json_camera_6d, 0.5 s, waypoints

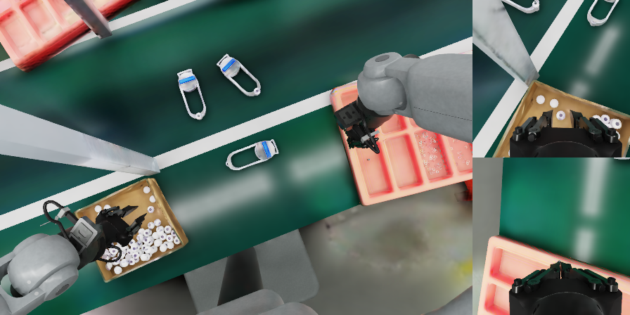R 307 -31 807, 16 33 93, -46 -81 37, 4. L -243 137 760, 24 -17 96, 77 63 -8, 29. Camera 871, -2 -10 -99
{"right": {"position": [0.307, -0.031, 0.807], "rotation": [-0.873, 0.488, -0.025, -0.462, -0.808, 0.367], "gripper": 0.004}, "left": {"position": [-0.243, 0.137, 0.760], "rotation": [0.587, -0.760, -0.280, 0.774, 0.628, -0.080], "gripper": 0.029}}

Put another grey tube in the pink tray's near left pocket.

{"right": {"position": [0.375, 0.021, 0.832], "rotation": [-0.903, 0.429, -0.023, -0.395, -0.809, 0.435], "gripper": 0.002}, "left": {"position": [-0.243, 0.137, 0.760], "rotation": [0.593, -0.755, -0.280, 0.770, 0.633, -0.077], "gripper": 0.029}}
